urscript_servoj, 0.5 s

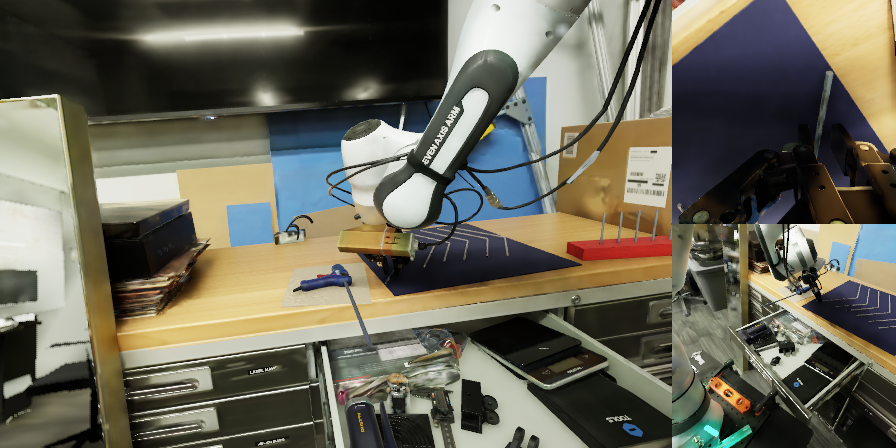R joints -5 30 11 -107 -51 146 88, 699 23 19, 33 -31 -89, 69 73 0, 18. Camera 73 357 298, 92 -31 -23, -33 -94 -7
servoj([-0.0897, 0.5174, 0.1967, -1.8713, -0.8924, 2.5523, 1.5336])
rq_move(201)

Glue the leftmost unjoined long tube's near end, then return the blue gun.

servoj([-0.1259, 0.4201, 0.2476, -1.8824, -0.7968, 2.4840, 1.4326])
rq_move(103)
